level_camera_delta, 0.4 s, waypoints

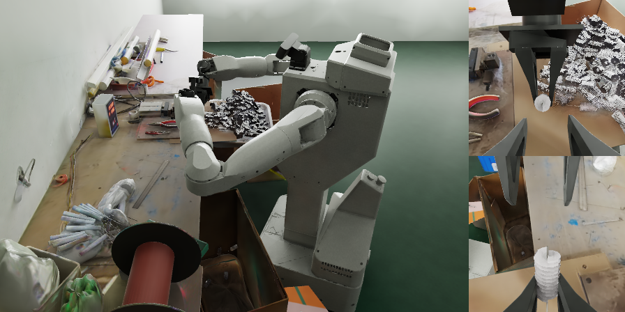R -162 874 1675, -10 51 -85, -99 1 12, 17. L -164 820 1617, 11 50 86, 99 1 -13, 36. Camera 1021, 0 56 83, 100 0 0

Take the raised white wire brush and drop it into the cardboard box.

R500495498499500501494 L496526529501499500501
